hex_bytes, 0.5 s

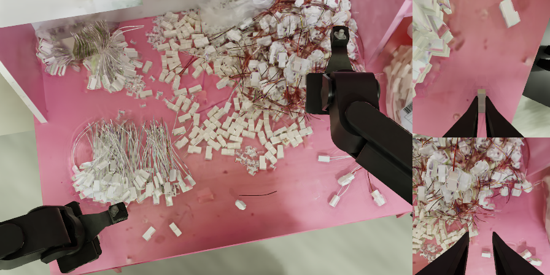R 211 940 402, 0 93 37, 100 1 -1, 29. L -205 1032 164, 19 98 9, 40 1 -92, 8. Camera 1053, 0 95 33, 100 0 0

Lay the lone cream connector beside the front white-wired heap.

800800800800800800B407FD800806800800800F59
